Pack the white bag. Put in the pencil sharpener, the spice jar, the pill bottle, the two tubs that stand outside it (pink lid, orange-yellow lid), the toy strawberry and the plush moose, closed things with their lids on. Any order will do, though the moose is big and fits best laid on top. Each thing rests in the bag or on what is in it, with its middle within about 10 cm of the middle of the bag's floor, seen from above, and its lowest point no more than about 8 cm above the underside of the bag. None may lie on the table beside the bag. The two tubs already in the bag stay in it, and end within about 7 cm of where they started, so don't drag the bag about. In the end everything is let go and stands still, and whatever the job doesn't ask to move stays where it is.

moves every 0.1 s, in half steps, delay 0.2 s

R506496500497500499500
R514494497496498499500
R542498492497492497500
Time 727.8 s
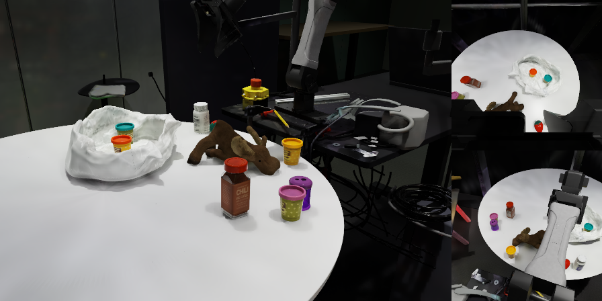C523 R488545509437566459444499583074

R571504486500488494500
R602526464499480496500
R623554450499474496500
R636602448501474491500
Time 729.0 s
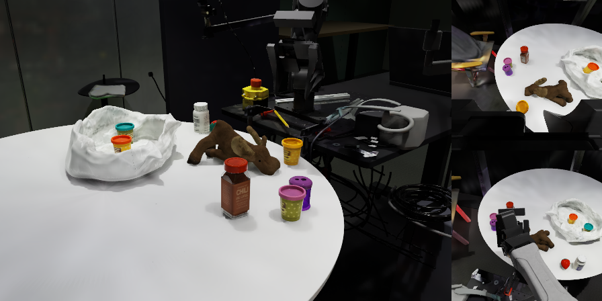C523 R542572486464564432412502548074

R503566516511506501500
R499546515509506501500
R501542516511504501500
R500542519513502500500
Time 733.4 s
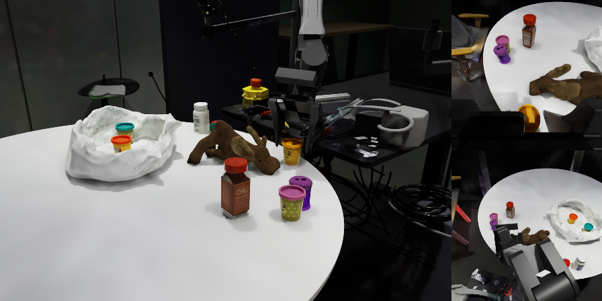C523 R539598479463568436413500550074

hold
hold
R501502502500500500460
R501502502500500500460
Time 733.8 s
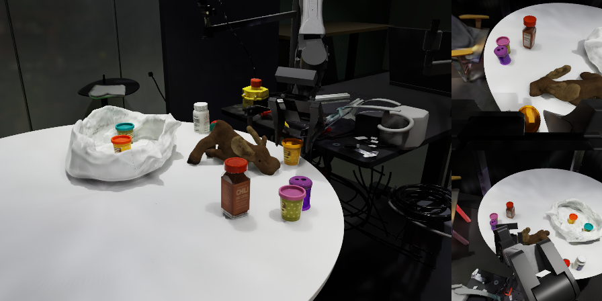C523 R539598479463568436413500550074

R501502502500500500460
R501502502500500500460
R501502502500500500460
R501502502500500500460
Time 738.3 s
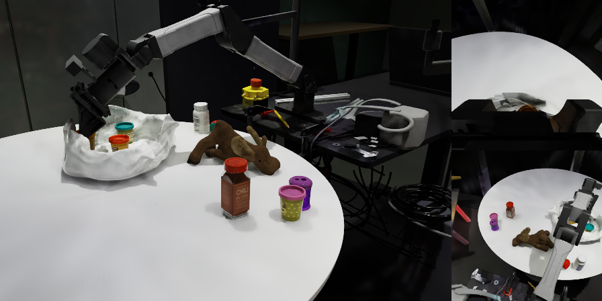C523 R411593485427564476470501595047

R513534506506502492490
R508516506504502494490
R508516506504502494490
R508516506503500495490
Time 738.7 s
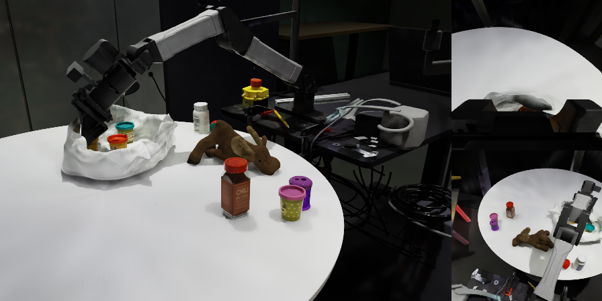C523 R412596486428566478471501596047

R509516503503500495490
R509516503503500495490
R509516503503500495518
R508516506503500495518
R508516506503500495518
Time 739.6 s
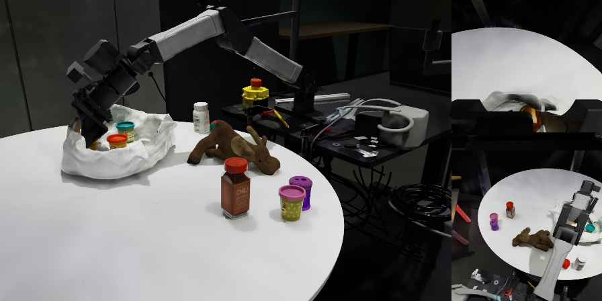C523 R412596485428566478471501596065

R511498507
R513480508501500496500
R538454513502498493500
R561430518503498491500
R592400509503494491506
R605370492501488496506
R614362457494480508507
R615358421486472520500
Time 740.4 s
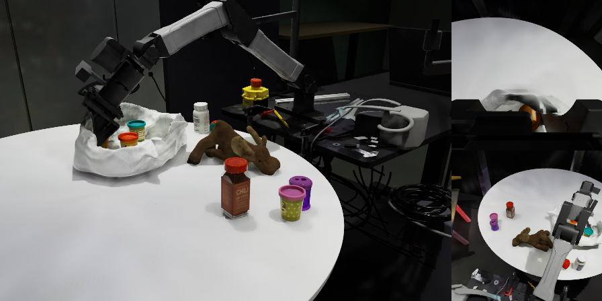C523 R424595490435574482471498596071

R622372400484466522500
R617382391480464523500
R611384391477464525500
R607380392475466525500
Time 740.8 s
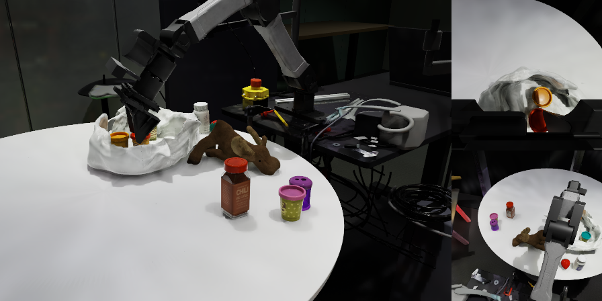C523 R450593483445580477458496591073

R609382391474466523500
R612384386472466522500
R617388389471466520500
R618392393472466518500
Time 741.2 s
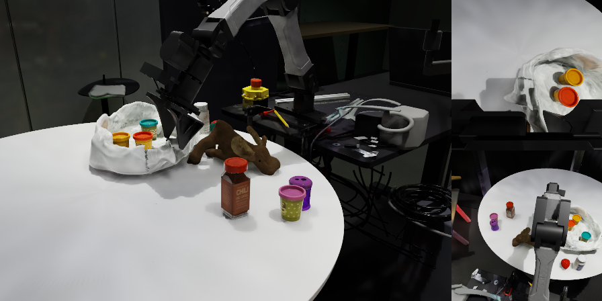C523 R474592472452582470442496581073

R620396394473468515500
R624400399475468513500
R628400398475470513500
R629400400474470511500
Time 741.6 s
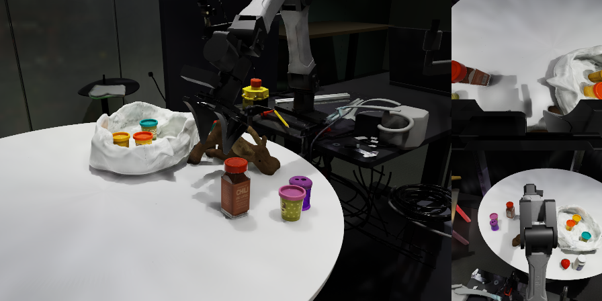C523 R498591460460583461427497568073

R627406400476472510500
R629410400477472508500
R615408398475476508500
R605410391471476508500
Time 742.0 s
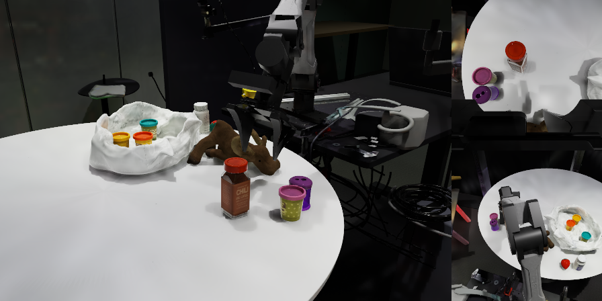C523 R523591451469585457416497554073

R572432402470484506500
R548454416472490505500
R518460435474496505500
R501456441472498505500
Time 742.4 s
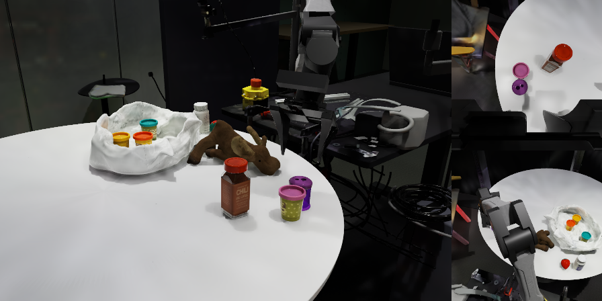C523 R540591442475584453410497543073

R492438439468500506500
R492432437466500505500
R490434440468500505500
R491434442468500505500
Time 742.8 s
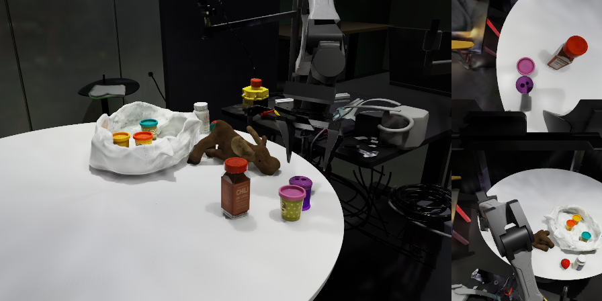C523 R541593442475585454410496543073

R493434443468498506500
R493434443470498506500
R493438448472500505500
R494440456474500505500
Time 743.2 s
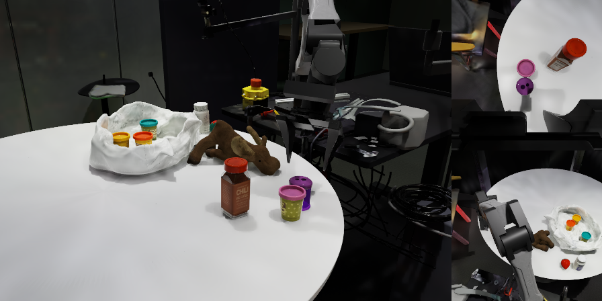C523 R540593441475584452410497543073

R494444462478500503500
R496450470482498502500
R497458480488498502500
R501472491492498501500
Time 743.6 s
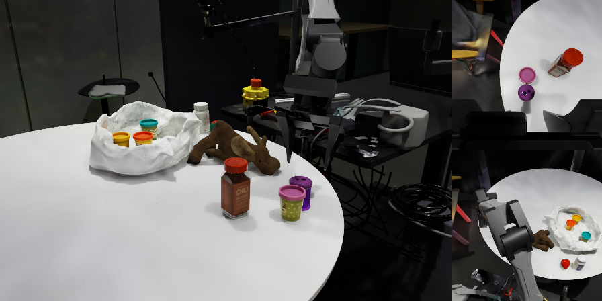C523 R540589436473580446410499543073

R501492502
R501508508
R501516510506498500500
R503518509508498499500
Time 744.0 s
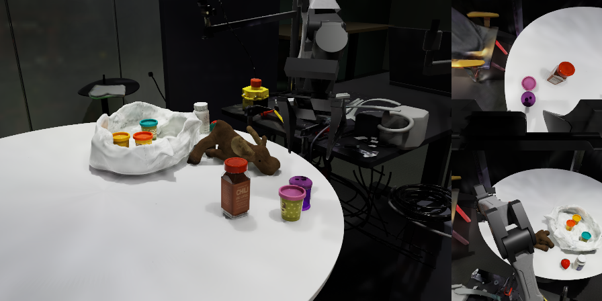C523 R539583434473576441410501543073

R503518509508498499500
R501518510508498499500
R501516510506500500500
R501516510506500500500
R503516509506500500500
R501516510506500500500
R501514508
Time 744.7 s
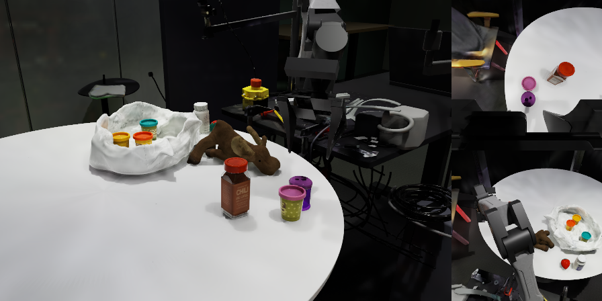C523 R539583434473576441410501543073

R500514506
R499512504
R499512504
R501512504
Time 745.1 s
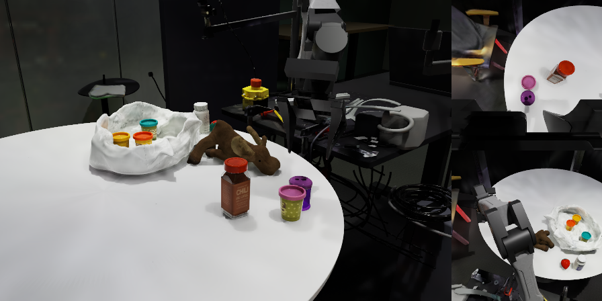C523 R539584434473577442410501543073

R497520491
R493528479500500500500
R481548456
R469554428492500501500
R471540421487500500500
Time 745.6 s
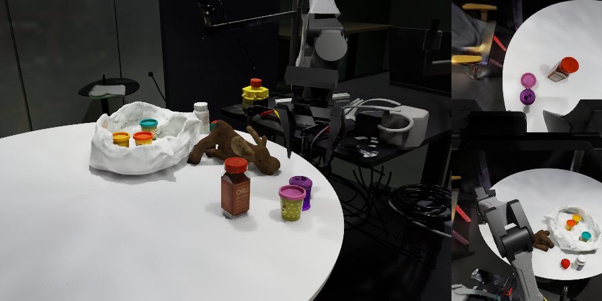C523 R540591435474580446409499542073

R471522427481500500500
R480494446481500500500
R488478453481500500500
R492470456481500500500
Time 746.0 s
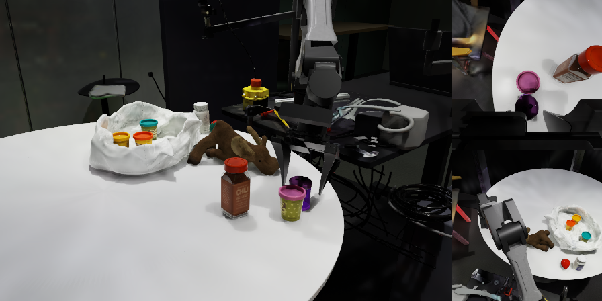C523 R536603431473582450410497543073

R492470458481500500500
R493472460483500499500
R493472460483500499500
R494472462483500499500
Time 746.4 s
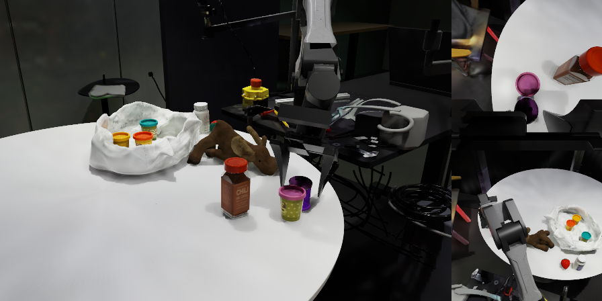C523 R536602430473581448410497543073

R494472462483500499500
R495474466485500501500
R494482477489500499500
R496492489
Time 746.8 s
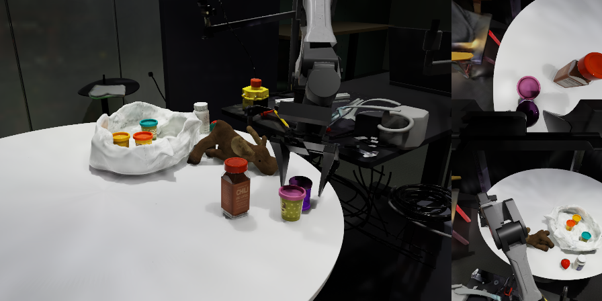C523 R536600427472578445410499543073

hold
R501504504
R503504503
R503504503
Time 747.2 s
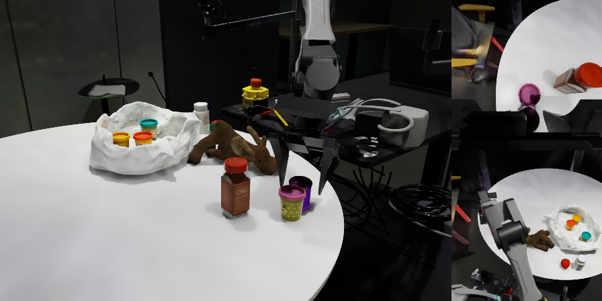C523 R535598425472577442410500543073

R503504503
R503504503
R503504503
R503502503
R501502504
R501502504
R501502504
R503502503
R501502504
hold
R499502504
R501502504
R501502504502500499460
R501502504502500499460
R501502504502500499460
R501502502502500499460
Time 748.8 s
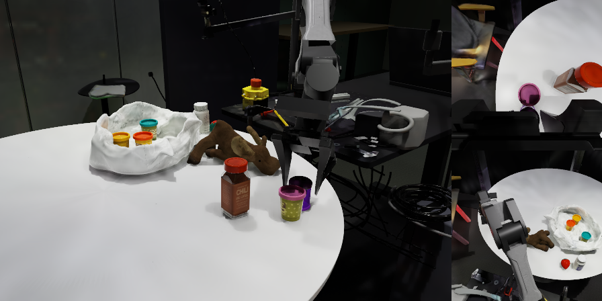C523 R535599425473577442410500543043

R499502503502500499460
R499502503502500499460
hold
R497486505500500500490
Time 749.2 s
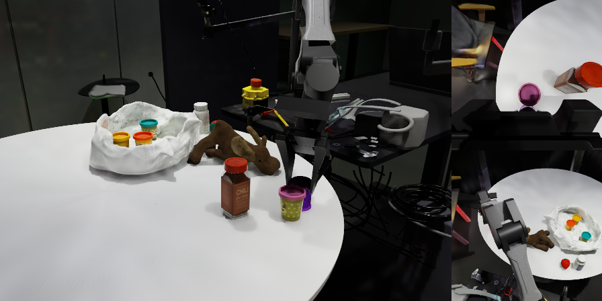C523 R535599425473577442410500543042

R494470506498500501490
R469444527499502503490
R445416550
R405378574495508504490
R375344586489510506490
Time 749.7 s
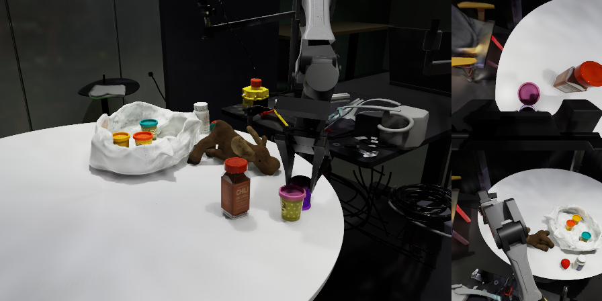C523 R534598428474579445410500543042

R360352592485512507490
R363378595488510508490
R372428596494508506490
R379468598499506504490
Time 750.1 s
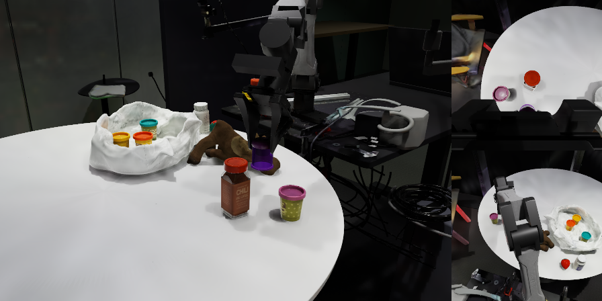C523 R510577440466575443415501553042

R378488596501504502490
R375488593499504503490
R374482589497504503490
R373484585496504506490
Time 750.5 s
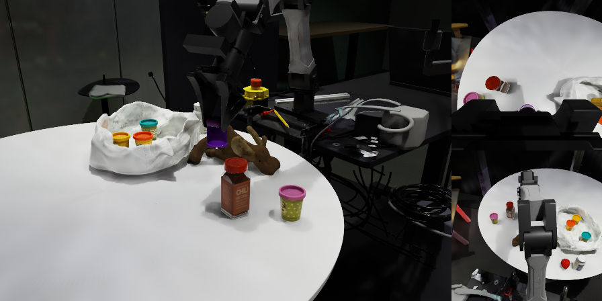C523 R487576456462576448420501560042

R371482579496504506490
R364482573496504506490
R362484572496504506490
R365486575497506505490
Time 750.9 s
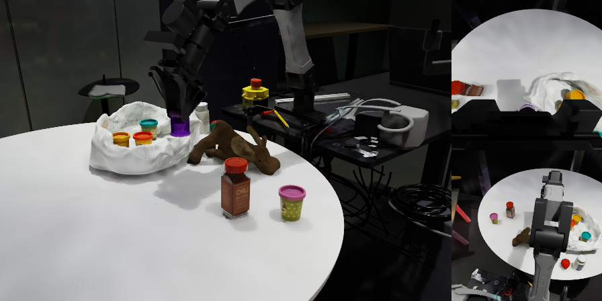C523 R466575472458576451426502567042

R368488578497506505490
R369490580499506504490
R373490579499506504490
R375490580499506504490
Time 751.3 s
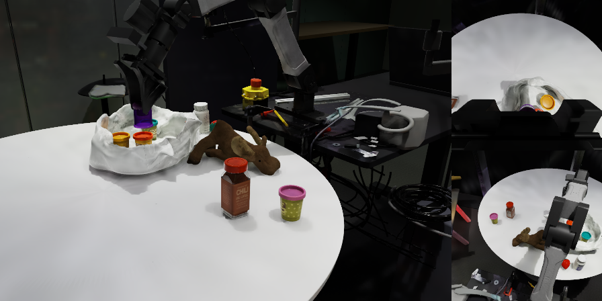C523 R442575485453575454432503573042

R400492567501504502490
R422494556501504502490
R449514530501500504490
R461530511500498506490
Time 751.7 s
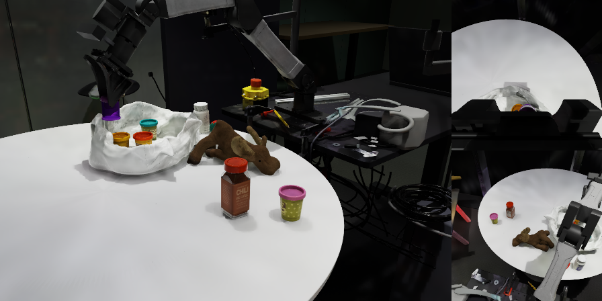C523 R422574498449574457437502578042

R476562498502496506490
R478584491502496506490
R483596493501496504490
R488604496503496501490
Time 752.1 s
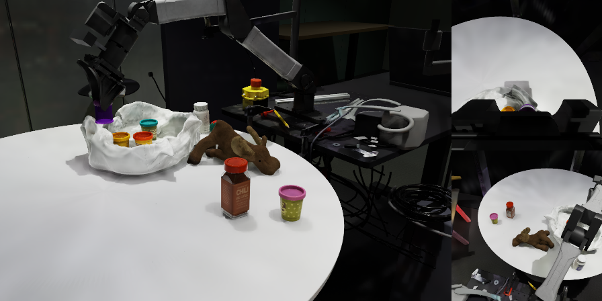C523 R419581500449575458438502578042

R506616500506496492490
R523630507509498482490
R535632511511498475490
R544634512513498470490
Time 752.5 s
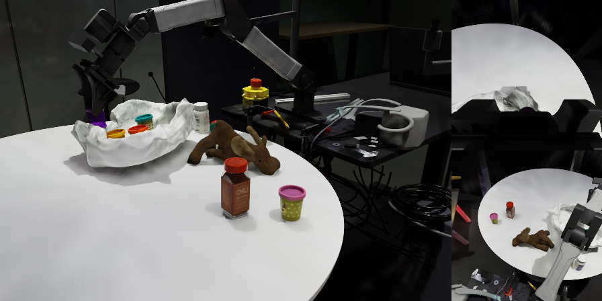C523 R413581498442568455437497578042

R549634515513500468490
R551634514514500466490
R552632516514500466490
R554632516514500466490
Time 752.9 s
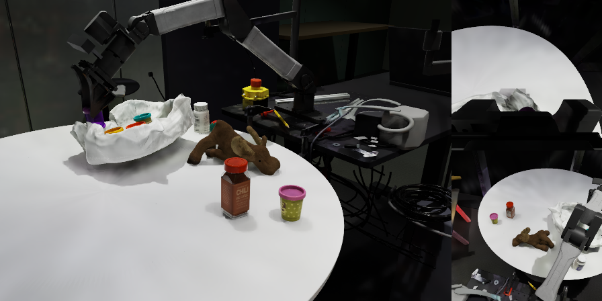C523 R412582498440566455437496577042

R554632516514500466490
R554632516514500466490
R554632516514500466490
R554632516514500466490
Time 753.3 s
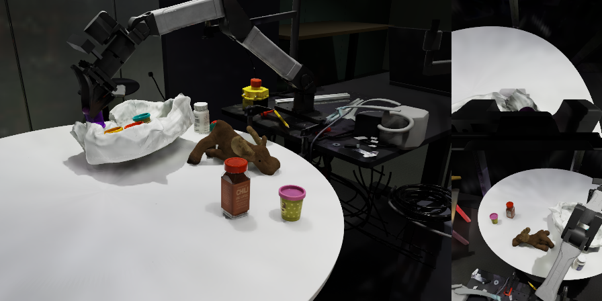C523 R412582498440566454437496577042

R554632516514500466490
R554632516514500466490
R554632518514500466490
R554632518514500466490
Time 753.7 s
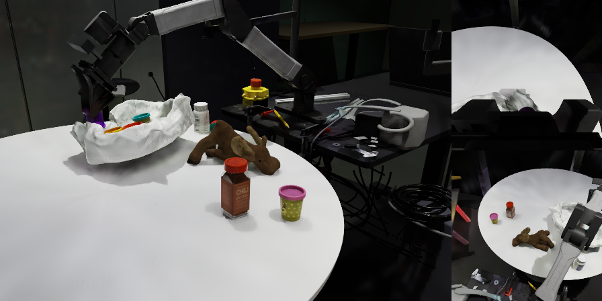C523 R412582498440566454437496577042

R552624516514500466490
R549618515512500466490
R547608514511500469490
R542598513509500472490
R538586513507500472490
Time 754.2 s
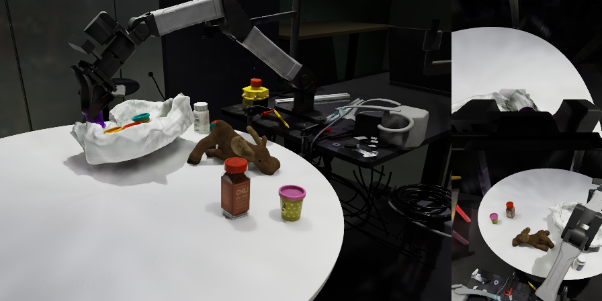C523 R412582498440566454437496577042

R535576509504500475490
R530566509503500478490
R527556506502500480490
R524546502501498483490
